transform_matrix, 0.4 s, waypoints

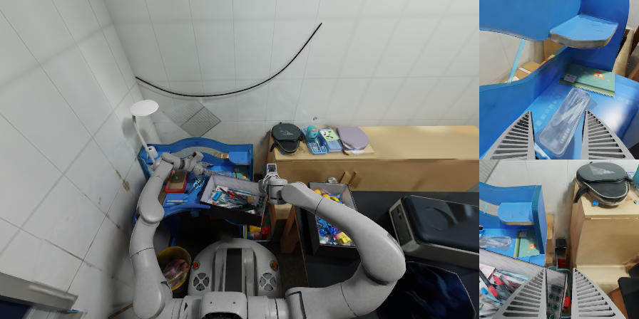R 552 -178 205, 67 0 -74, 0 -100 0, 38. L 761 127 58, 36 -66 -65, -86 -51 5, 82. Camera -73 -59 1041, 69 2 -73, 0 -100 -2
right matrix: 0.744 -0.004 0.668 0.552 -0.006 -1.000 0.001 -0.178 0.668 -0.004 -0.744 0.205; gripper: 0.038
left matrix: 0.369 -0.856 0.362 0.761 -0.542 -0.514 -0.665 0.127 0.755 0.049 -0.653 0.058; gripper: 0.082

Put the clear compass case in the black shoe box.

right matrix: 0.743 -0.005 0.669 0.552 -0.007 -1.000 0.000 -0.178 0.669 -0.005 -0.743 0.205; gripper: 0.040
left matrix: 0.363 -0.865 0.346 0.758 -0.541 -0.498 -0.677 0.123 0.758 0.059 -0.649 0.049; gripper: 0.083
